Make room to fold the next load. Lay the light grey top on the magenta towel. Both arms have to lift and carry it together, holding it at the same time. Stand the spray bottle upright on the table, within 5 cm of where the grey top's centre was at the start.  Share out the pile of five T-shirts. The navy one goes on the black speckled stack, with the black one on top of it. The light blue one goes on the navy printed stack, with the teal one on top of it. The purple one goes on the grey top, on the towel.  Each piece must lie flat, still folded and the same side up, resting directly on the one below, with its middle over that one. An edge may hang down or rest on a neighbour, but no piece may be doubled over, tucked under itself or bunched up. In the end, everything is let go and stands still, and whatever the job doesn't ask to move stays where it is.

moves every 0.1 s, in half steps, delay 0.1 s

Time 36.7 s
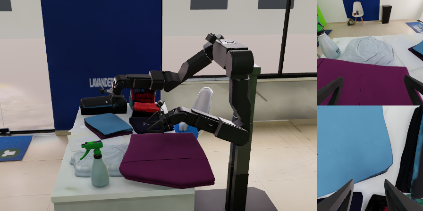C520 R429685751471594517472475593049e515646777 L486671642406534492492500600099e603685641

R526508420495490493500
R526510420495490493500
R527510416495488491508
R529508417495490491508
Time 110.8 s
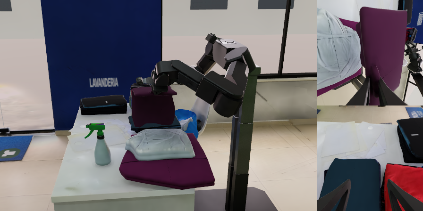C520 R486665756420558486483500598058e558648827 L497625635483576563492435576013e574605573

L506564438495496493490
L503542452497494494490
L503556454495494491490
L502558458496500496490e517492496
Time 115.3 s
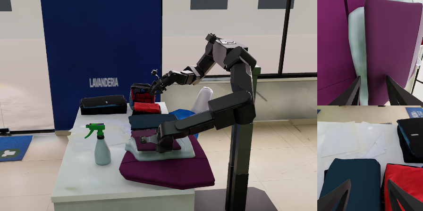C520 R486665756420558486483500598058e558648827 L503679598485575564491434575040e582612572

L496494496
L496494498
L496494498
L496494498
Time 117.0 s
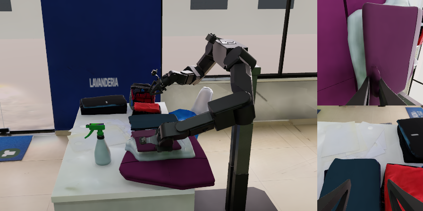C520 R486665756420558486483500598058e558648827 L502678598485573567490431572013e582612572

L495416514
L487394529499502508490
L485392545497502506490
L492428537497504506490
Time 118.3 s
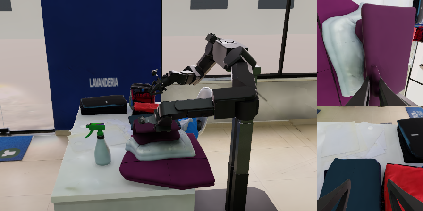C520 R486665756420558486483500598058e558648827 L501658605484573567491431572013e586607570

hold
hold
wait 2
L498468516
L497438532
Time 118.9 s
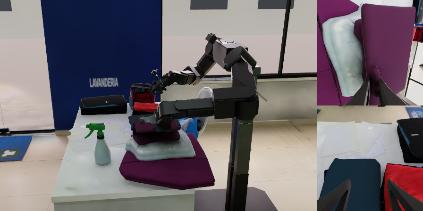C520 R486665756420558486483500598058e558648827 L501657605484573567489432572013e586606570

L493414546497504506490
L493408544497502506490
L495412546498502504490
L495418550498504504490
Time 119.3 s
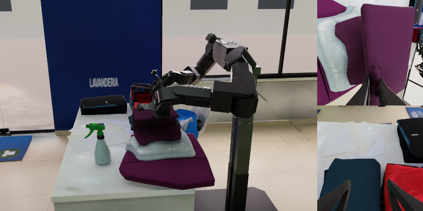C520 R486665756420558486483500598058e558648827 L500644612484574565488433573013e585604570

L492420557497506506490
L489424563497506506490
L488438571498506504490
L490448573498506504490
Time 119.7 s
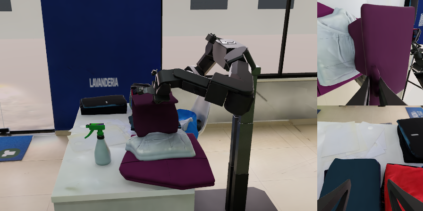C520 R486665756420558486483500598058e558648827 L499630621484576563487435575013e581602571

L492462574498506504490
L492474574496506504490
L491486569496506502490
L494490562
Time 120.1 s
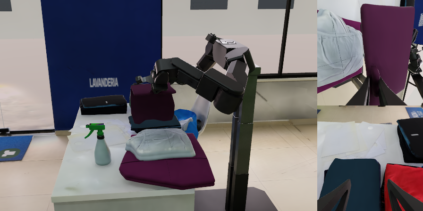C520 R486665756420558486483500598058e558648827 L497623634484577561488437576013e573602573

L495494550
L497494528
L497494526
L495496526
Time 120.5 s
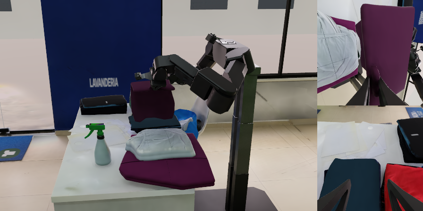C520 R486665756420558486483500598058e558648827 L496622642484577561489437577013e566603575

L497494530498502502490
L497496526
L498496522
L498496522
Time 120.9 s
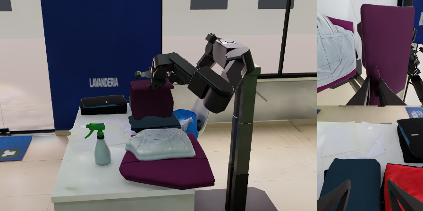C520 R486665756420558486483500598058e558648827 L496621645484578561489438577013e564603576

L498496522
L496494522
L499498514
L499498508
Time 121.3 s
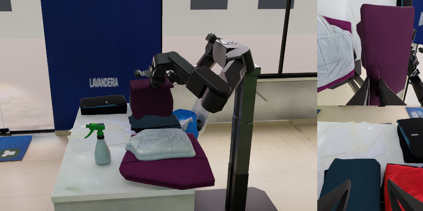C520 R486665756420558486483500598058e558648827 L495621648484578561489438577013e561603577

L499498506
L500498504
L500498504
L500498504
L500500504
L500500504
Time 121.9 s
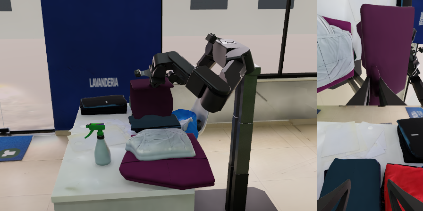C520 R486665756420558486483500598058e558648827 L495621649484578560489438577013e561603577

hold
hold
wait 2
L501524514498502498490
L501548526
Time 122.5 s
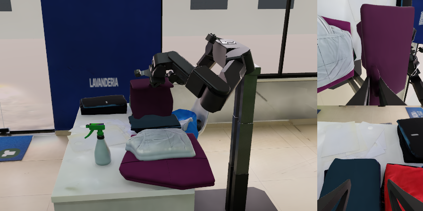C520 R486665756420558486483500598058e558648827 L495621649483578560490438578013e561603578

L508564521
L514572505
L515562475
L517556456
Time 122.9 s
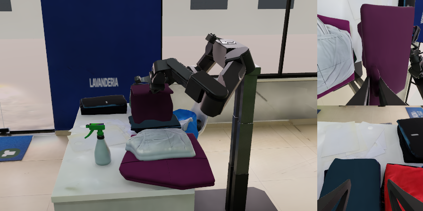C520 R486665756420558486483500598058e558648827 L495631654485578561492438578013e560608578

L515546429498494498490
L512536421498494496490e563506476
L509524416498492496490e560502480
L509522414500492498490
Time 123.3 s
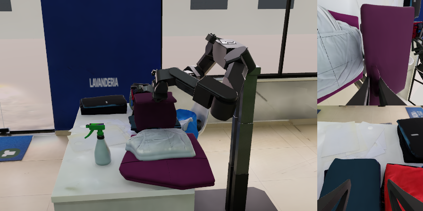C520 R486665756420558486483500598058e558648827 L499639644487578561493438578013e570609575

L511526411498492498490
L510534409498490496490
L506524440498492496490
L506530442496492496490
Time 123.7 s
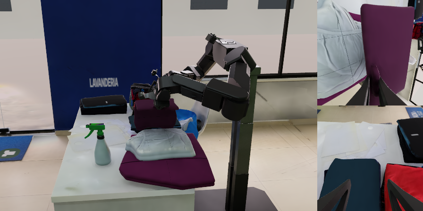C520 R486665756420558486483500598058e558648827 L501643631486578560493438578013e579608572

L509536437
L511536437496492496490
L509540435494490495490
L508546441494496497490
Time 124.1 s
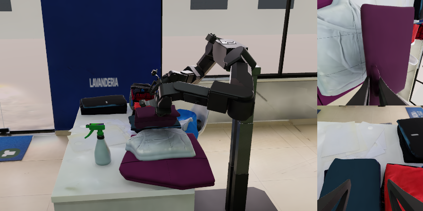C520 R486665756420558486483500598058e558648827 L502648623486579560493439579013e583607571

L510544447495492493490
L512546443495492493490
L512554441494496497490
L512550445495492493490
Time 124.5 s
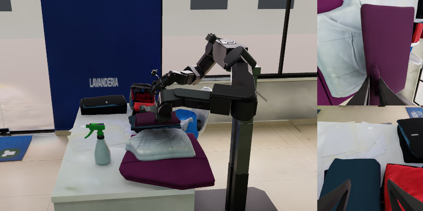C520 R486665756420558486483500598058e558648827 L502655617486580559495440580013e585607570

L514550443493492493490
L510550445492496497490
L513546449493492493490
L515544453493492493490
